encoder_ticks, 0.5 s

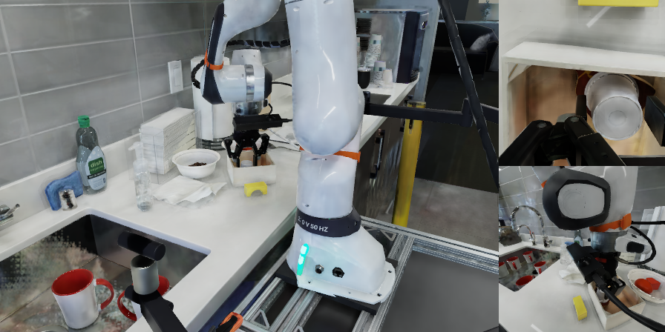R joints 12 11 -47 -148 19 155 -10, 351 -269 53, 0 0 -100, 67 75 0, 51. Camera -239 672 526, 48 -78 -39, -85 -52 0
2189,2173,1515,362,2261,3808,1931,51

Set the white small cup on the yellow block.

2175,2173,1527,363,2261,3809,1929,11
